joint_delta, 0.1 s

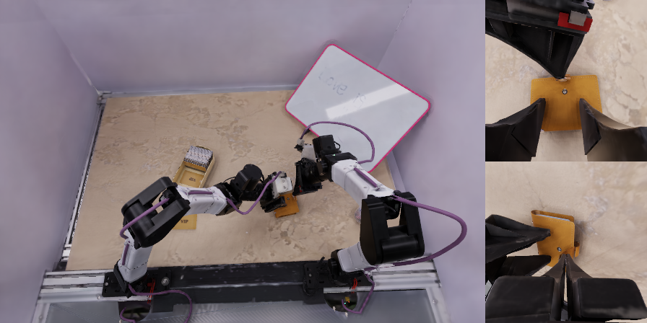R joints 7 88 50 -35 -24 3, 262 -204 49, 20 42 -88, 16 -91 -39, 0. L joints -55 119 63 28 25 16, 248 -161 40, 10 -90 -43, -99 -10 -3, 50. Camera -86 -27 938, 47 0 -88, -4 -100 -2

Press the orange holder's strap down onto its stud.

R530500480527497545500 L500509494474500506499
